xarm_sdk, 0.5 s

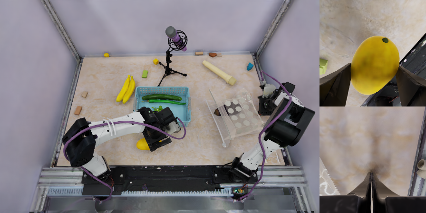R 317 -494 18, 41 2 -91, 1 -100 -1, 0. L 139 79 80, 3 -11 -99, -92 -40 2, 67. Camera -159 13 964, 48 3 -87, 0 -100 -3
right.set_servo_cartesian([316.6, -494.2, 17.6, -179.2, -24.0, 0.3])
right.set_gripper_position(0)
left.set_servo_cartesian([138.5, 79.1, 80.1, 179.0, -6.7, -66.2])
left.set_gripper_position(656)

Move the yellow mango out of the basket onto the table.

right.set_servo_cartesian([316.6, -494.2, 17.6, -179.1, -23.9, 0.3])
left.set_servo_cartesian([140.5, 66.8, 56.0, 179.6, -10.6, -66.4])
left.set_gripper_position(255)
